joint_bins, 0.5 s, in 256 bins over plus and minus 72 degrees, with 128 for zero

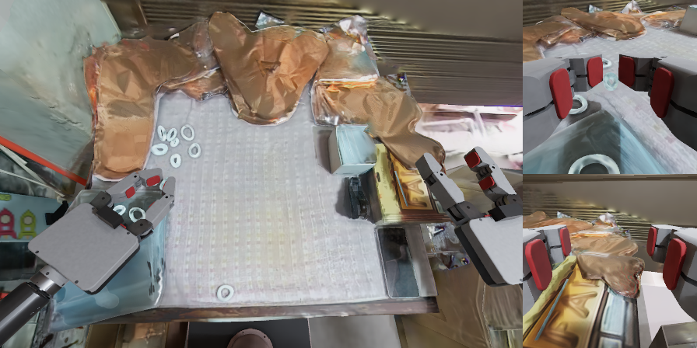R joints -132 45 -96 109 -112 -23 -31, 544 -459 148, 98 11 -19, 11 -99 -3, 106. L joints -69 -71 126 -108 30 12 -32, 537 195 65, 79 -51 -34, -56 -82 -6, 19. Camera 329 0 623, 36 -6 -93, -4 -100 5

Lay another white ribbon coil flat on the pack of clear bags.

128 128 128 128 128 128 128 254 165 164 104 107 124 105 128 45
